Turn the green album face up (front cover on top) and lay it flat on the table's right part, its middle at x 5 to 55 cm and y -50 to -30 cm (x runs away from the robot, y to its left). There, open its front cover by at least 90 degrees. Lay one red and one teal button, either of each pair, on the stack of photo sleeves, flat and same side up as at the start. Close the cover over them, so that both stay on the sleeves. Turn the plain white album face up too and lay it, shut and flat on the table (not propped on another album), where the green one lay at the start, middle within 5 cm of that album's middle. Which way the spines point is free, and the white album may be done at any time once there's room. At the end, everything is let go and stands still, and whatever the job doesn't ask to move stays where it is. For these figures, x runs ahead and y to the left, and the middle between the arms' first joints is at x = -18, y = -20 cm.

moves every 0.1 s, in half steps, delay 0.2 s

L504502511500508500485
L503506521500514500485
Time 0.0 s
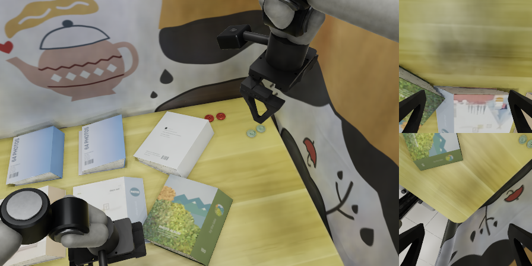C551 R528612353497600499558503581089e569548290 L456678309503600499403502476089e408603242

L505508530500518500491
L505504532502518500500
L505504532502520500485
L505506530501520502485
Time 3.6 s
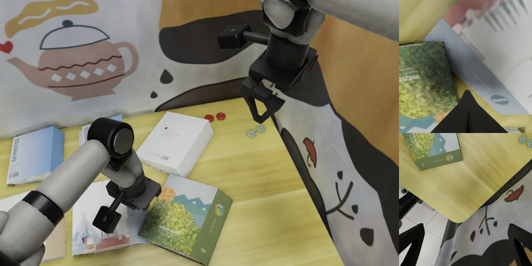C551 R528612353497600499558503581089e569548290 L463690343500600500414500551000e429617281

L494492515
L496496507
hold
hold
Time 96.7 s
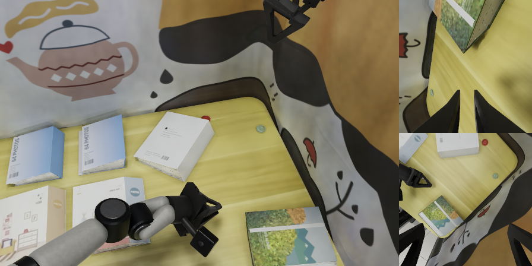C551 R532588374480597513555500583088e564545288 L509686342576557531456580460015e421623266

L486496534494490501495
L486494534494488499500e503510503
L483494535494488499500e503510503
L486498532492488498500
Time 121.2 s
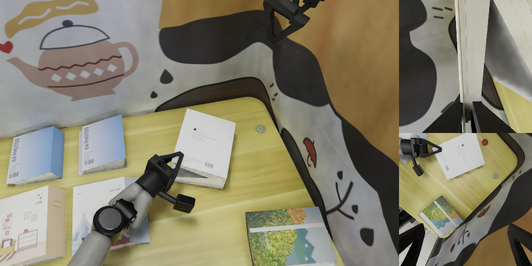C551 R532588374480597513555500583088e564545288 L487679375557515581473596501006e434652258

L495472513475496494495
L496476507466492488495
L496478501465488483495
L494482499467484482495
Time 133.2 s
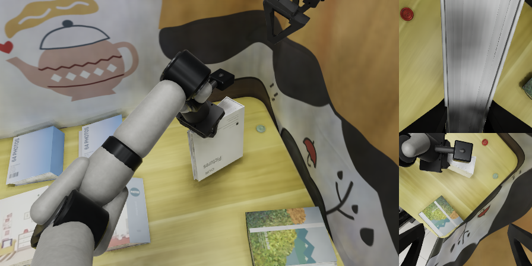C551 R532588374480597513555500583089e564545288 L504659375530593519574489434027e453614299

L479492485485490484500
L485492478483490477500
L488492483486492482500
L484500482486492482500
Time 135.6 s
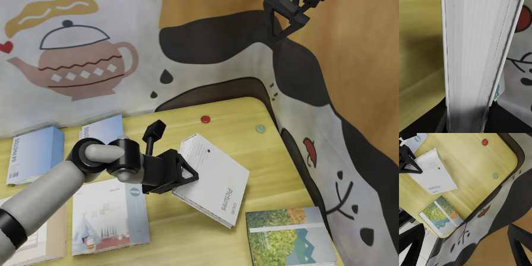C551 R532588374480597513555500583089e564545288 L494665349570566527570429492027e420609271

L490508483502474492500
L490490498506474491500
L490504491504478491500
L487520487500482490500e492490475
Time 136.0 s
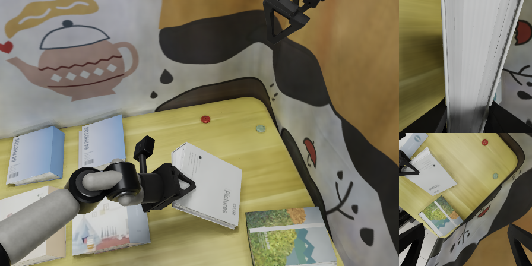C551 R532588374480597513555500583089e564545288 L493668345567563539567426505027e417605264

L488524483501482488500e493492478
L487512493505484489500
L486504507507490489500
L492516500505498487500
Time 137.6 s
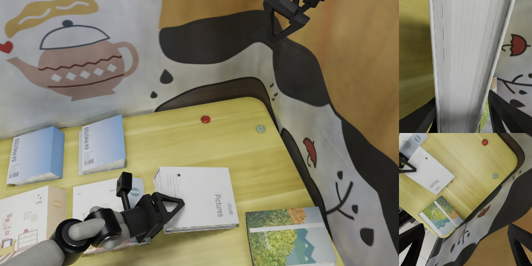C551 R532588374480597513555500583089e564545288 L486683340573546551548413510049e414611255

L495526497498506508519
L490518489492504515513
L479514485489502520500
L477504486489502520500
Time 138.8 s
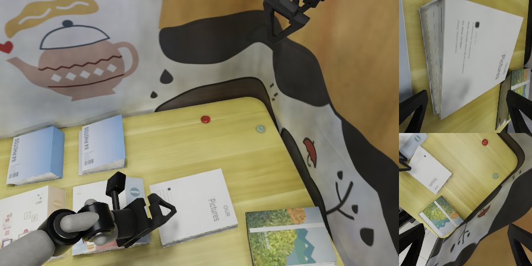C551 R532588374480597513555500583089e564545288 L477685335561568541570429513085e413605255

L489470493507510506500
L489472493507508506500e500464492
L491470496507508506500e502462492
L490466498509508506500
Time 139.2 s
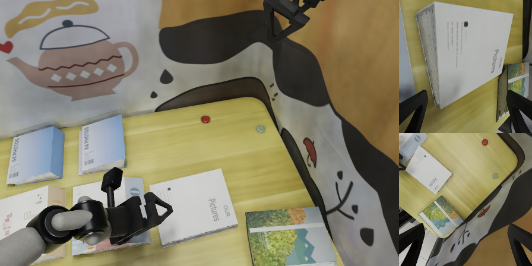C551 R532588374480597513555500583089e564545288 L475680334561568540572431506085e413600252

L489464502511508507500
L490466498509510506500
L489470495507510506500
L491468496507510506500
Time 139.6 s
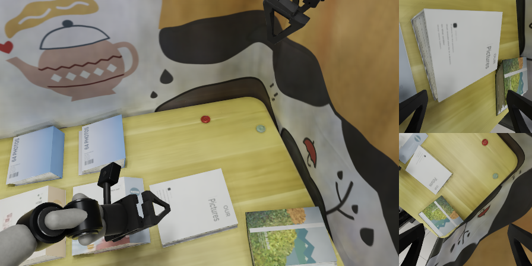C551 R532588374480597513555500583089e564545288 L474675332561568541575434499085e413594250

L492468498509508506500
L492466500509508506505
L492468498509508506505
L490466498509510506500
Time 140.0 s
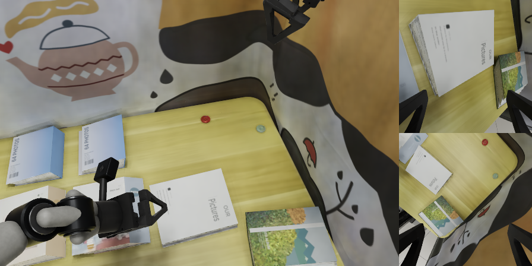C551 R532588374480597513555500583089e564545288 L473669331561569540577436493085e413590248

L490466498507510504500
L490466500507508506500
L490466498509508506500
L493468496509510506500
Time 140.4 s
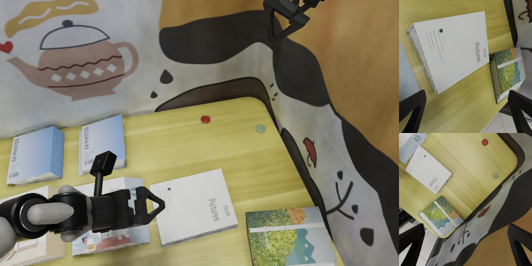C551 R532588374480597513555500583089e564545288 L472664331561568540578439486089e413586245

L492480498505506503500
L496492501
hold
hold
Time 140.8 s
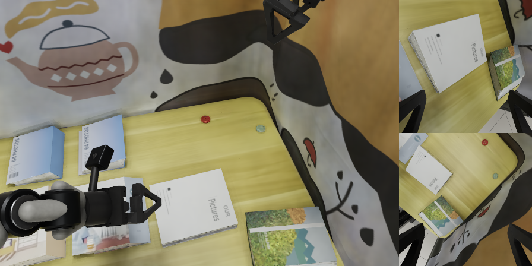C551 R532588374480597513555500583089e564545288 L471659330561568540578441480089e413583243

hold
hold
hold
hold
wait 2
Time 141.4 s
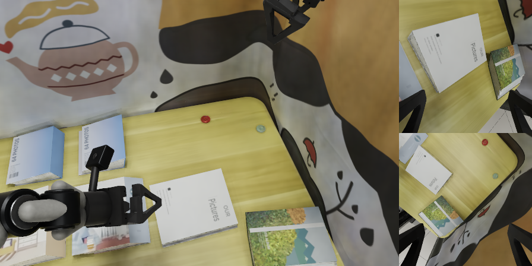C551 R532588374480597513555500583089e564545288 L471659330561568540578441480089e413583243

hold
hold
hold
hold
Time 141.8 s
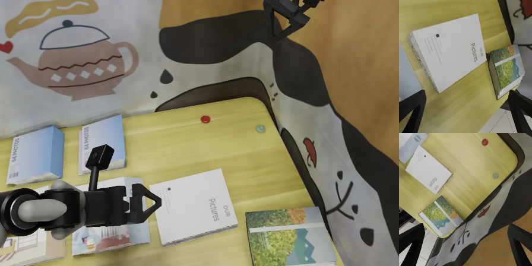C551 R532588374480597513555500583089e564545288 L471659330561568540578442479089e413583243

done
